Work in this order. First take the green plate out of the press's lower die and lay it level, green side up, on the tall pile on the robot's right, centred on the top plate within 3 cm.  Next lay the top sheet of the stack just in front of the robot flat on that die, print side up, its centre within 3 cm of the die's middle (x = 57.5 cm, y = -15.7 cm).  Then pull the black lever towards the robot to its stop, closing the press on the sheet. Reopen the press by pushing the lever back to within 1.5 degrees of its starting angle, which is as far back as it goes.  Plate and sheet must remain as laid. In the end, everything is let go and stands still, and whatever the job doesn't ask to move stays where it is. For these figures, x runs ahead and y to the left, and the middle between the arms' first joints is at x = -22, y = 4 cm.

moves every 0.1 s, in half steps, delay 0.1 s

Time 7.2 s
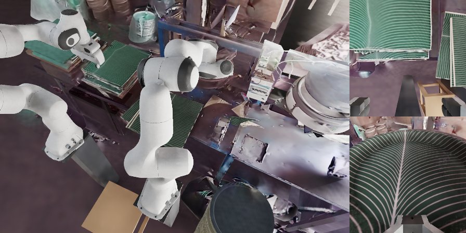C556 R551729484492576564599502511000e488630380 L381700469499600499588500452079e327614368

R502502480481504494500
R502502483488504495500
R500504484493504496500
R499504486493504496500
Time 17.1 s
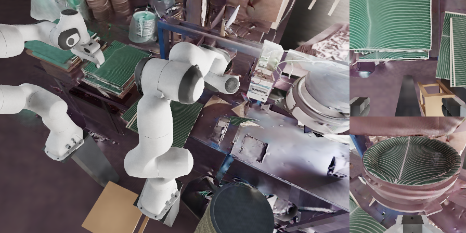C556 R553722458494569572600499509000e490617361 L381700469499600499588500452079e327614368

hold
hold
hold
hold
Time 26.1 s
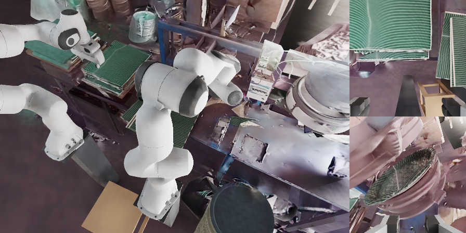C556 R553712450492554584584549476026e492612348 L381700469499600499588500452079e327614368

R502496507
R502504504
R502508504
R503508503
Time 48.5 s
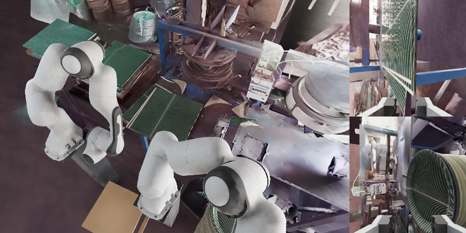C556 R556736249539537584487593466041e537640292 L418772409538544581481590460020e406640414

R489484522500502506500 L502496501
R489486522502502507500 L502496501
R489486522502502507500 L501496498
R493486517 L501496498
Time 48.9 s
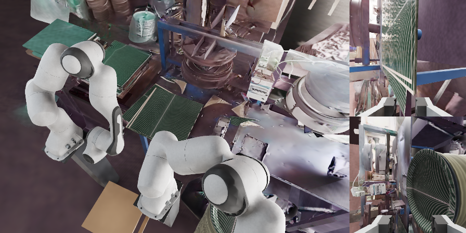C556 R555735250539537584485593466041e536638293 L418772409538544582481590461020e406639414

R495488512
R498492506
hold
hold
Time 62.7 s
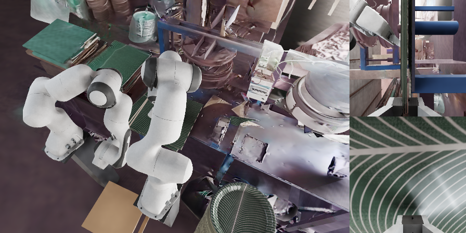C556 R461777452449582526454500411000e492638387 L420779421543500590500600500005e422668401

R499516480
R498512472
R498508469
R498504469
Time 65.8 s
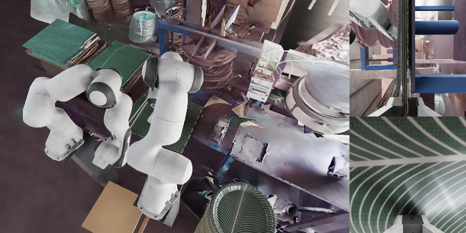C556 R461778444448582526454499411000e494637386 L420779421543500590500600501005e422668401

R508484534 L501502496
R506486529
R506488527
R504488525
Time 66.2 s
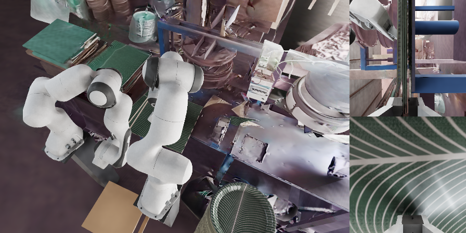C556 R461778445449582526454500411000e494637386 L420779421543500590500600501005e422668401

R504488525
R504488525
R503488521
R501492514
R499494504
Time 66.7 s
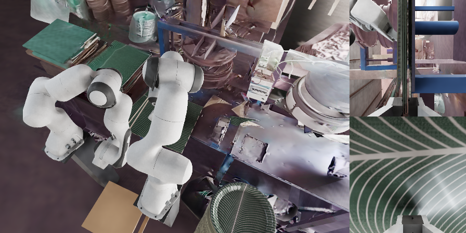C556 R462777448449582527453500412000e494637386 L420779421543500590500600500005e422668401

R497496500
R497498497
R497498497
R498496499
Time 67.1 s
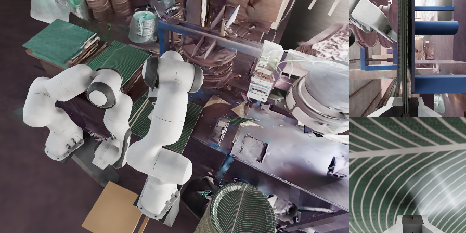C556 R462777448449582527453500412000e493637386 L420779421543500590500600500005e422668401

R498496499
R500496500
R501496498
R501496498
R501496498
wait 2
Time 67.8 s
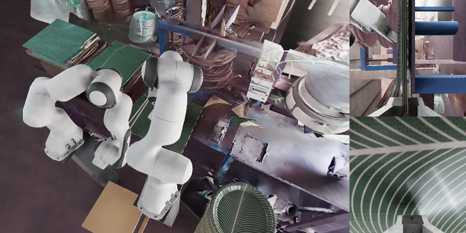C556 R462776448449582527453500412000e493636386 L421779421543500590500600500005e422668401

hold
R500512497
R500524500
R500526500
R500528500
R497524492
R495520488
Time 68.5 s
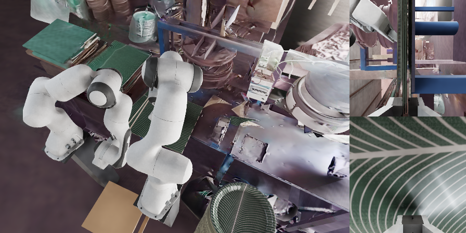C556 R462777448449582526453499412000e493637386 L421779421543500590500600500005e422668401

R495516485
R495514482
R494512479
R494508476
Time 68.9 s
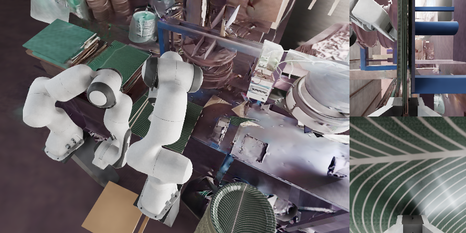C556 R462778446449582526453499412000e493637386 L421779421543500590500600500005e422668401

R494508476
R496506480
R495506485
R495506488
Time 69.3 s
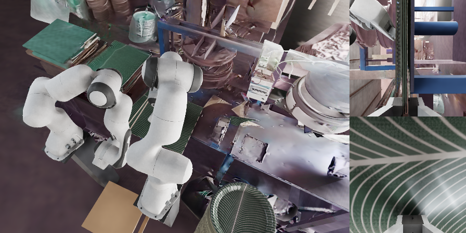C556 R462779445449582527452499412000e493637386 L421780421543500590500600500005e422668401

R496506489
R496506489
R496506489
R497506492
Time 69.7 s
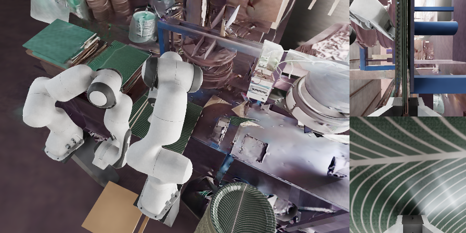C556 R461779444449582527453500412000e493637386 L421780421543500590500600500005e422668401

R498504493 L500498503
R501504496 L500496503
R503504497 L500496503
R503504500 L500496503
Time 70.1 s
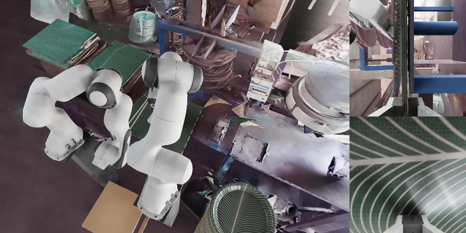C556 R461779443449581527454500411000e493637386 L420780421543500590499600500005e422668401

R504504501 L500496503
R504504501 L500496503
R503504503 L502496501
R503504503
R503504503
R503504503
R503504503
R502506501 L500496500501500498524
R500506500 L500496500501500498524
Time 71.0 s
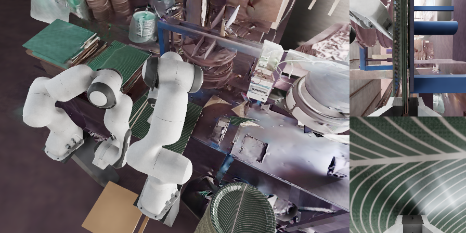C556 R461779443449581527453500411000e494637386 L420780421543500590499600500007e422668401

R500506500 L493498483501500498521
R499504502 L485502463
R499504502 L490502448
R499504502 L499504438497498500500
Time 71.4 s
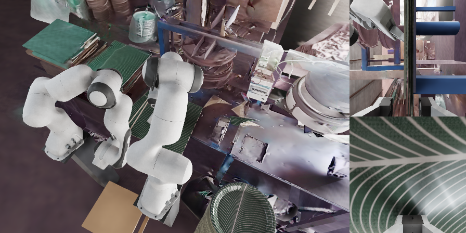C556 R461779443449582527453500411000e494637386 L421779419544499590500600501027e422668400

R499504502 L515506444
R499504502 L528508453499494502500
R499504502 L537508464500492503500
L542508468500490503500
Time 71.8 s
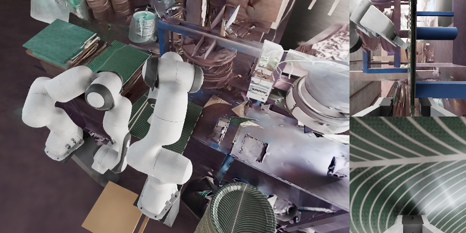C556 R461779443449582527453500412000e494637386 L424778413545500589501600500027e422668398

L528508477500490503500
L514508481500492503500
L501508487500494503500
L494508489499494504500
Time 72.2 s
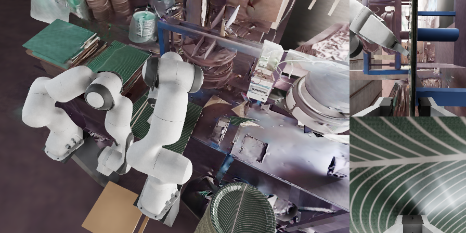C556 R461779443449582527453500412000e494637386 L429778411543499590502600501027e422667397

L492508488499494504500
L492508488499494504500
L494508489497496503473
L497510492499498502473
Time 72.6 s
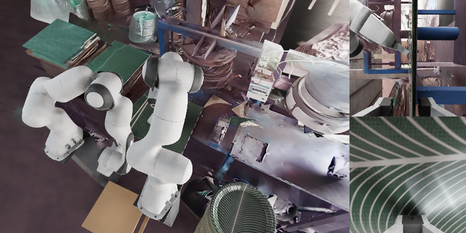C556 R461779443449582527453500412000e494637386 L428778410541499591501600500013e422668397

R499504502 L497510495499498502487
R499504502
R499504504
R499504504
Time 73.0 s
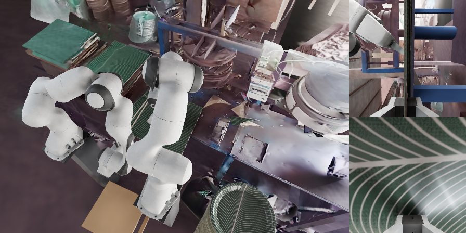C556 R461779442449582527453500412000e494637386 L428779410540500591500600500002e422668397

R500474503
R500444503
R502426501
R522410490
R541398475
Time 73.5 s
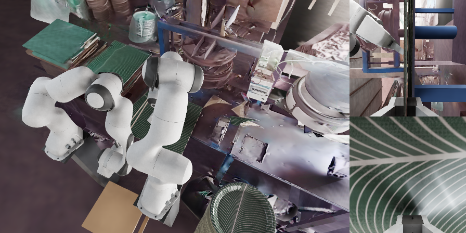C556 R461777443449582526454500411000e494635384 L428779409540500591500600500002e422668397

R549400466502502504500 L500502506
R557404454502502507500 L500502506
R563412446501500508500 L502502507
R563418444501500508500 L502502507
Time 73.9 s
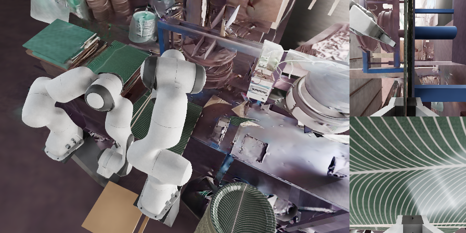C556 R471767440450582528453501412000e494627375 L428779409541500591500600500002e422668397

R567420442501500508500 L502502507
R566420441501500508500 L500502506
R562422442501500508500 L502502504
R562420442501500508500
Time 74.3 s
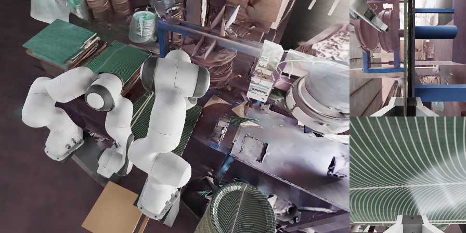C556 R483761433449581529453502412000e495621366 L428779409540500591500600501002e422668397

R561420439501500508500
R559422442498498509500
R560422441498500509500
R560422441498500509500
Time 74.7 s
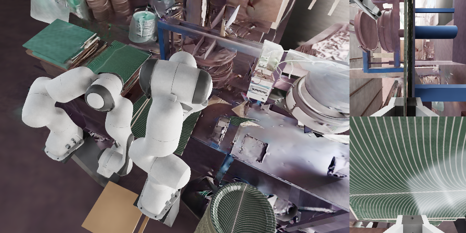C556 R494755427447579530453502412000e495616358 L428779409540500591500600501002e422668397

R556426440499500507500
R556426440499500507500 L502484501
R556426440498500509500 L502464501
R553426440498500509500 L500450500
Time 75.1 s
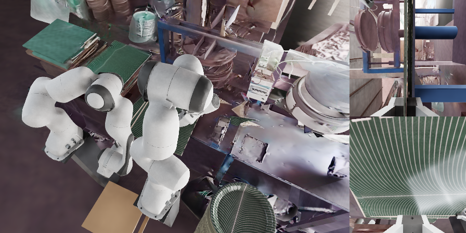C556 R506749421446578531453502412000e495613350 L428779410541500591500600500002e422667397

R554426441498500509500 L503426503500502500499
R553426440498500509500 L505406504e463398502
R552430441498500509500 L506396505500504500499e455386503
R552430441498500509500 L509388508499504502499
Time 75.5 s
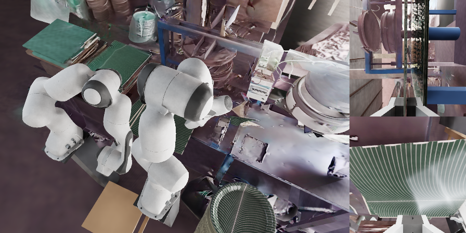C556 R517742414444577532453503412000e494611344 L430771410542499591501600501002e420660398

R553428443498500509500 L508384509499504502499
R553430448498500509500 L505386512499504504499
R555428450498500509500 L504384514500504503499
R556428451496500507500 L504384514500504503499
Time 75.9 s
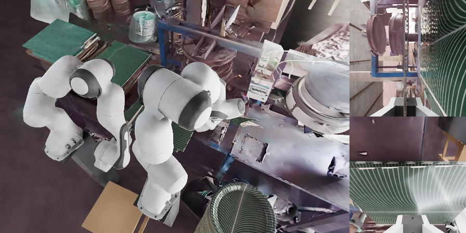C556 R528736407443575533453503412000e494610339 L432758411545498589501600501002e413647399

R555430453496500507500 L502388513499506502499
R555430453496500507500 L504386511499506502499
R556430451496500510500 L504384511499506502499
R554432451496498510500 L502386513500506503499
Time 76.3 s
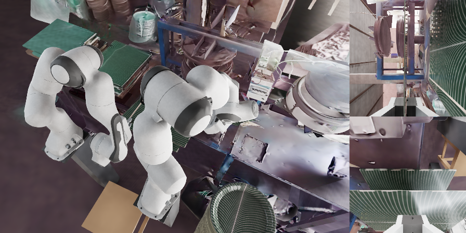C556 R539730401442574534452503412000e495609335 L435745412547499588501600500002e402633400

R556430451496498510500 L504384514500508503499
R556432451496498507500 L502386515502508501499
R552436456496498507500 L501390514502506501499
R535450467496498507500 L496412510
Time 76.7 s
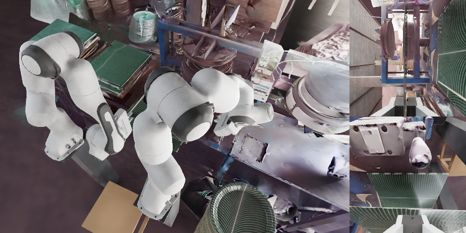C556 R549723394441573535452504413000e497609334 L437732414550500587500600500002e387620398

R526456470495496509500 L493422508503504500499
R521462473495496509500 L489434506
R520464475495494509500 L489442506502502501499
R517466475495496509500 L490446505
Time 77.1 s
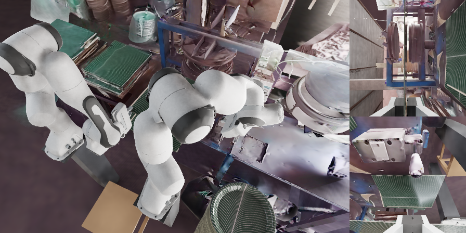C556 R555719391441572536451503413000e498610333 L439724415552500585500600500002e373613394

R513468477495496509500 L489452504501500498499
R507470480496494507500 L489456504
R504470480496494507500 L487462502
R503470481496494507500 L489466501500500500499
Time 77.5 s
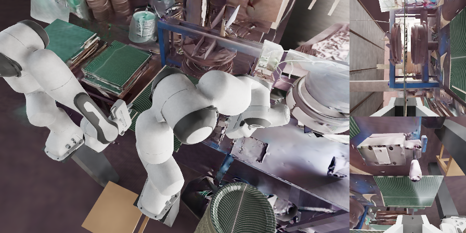C556 R559718389440572536451503413000e500610333 L439719416553499585501600501002e365610391

R503470481495494506500 L489468501
R500472482495496506500 L489470501
R496474483495496506500 L489474501
R491476486496496507500 L489480501
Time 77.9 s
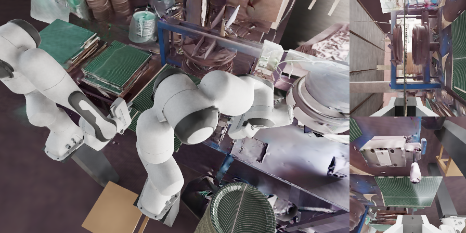C556 R561717388440572536451503413000e501610333 L440716416554499584501600501002e361609389

R489478488495494506500 L487486499
R486478488495494506500 L487490499
R486478488495494506500 L487490499
R488480492496496505500 L487490499
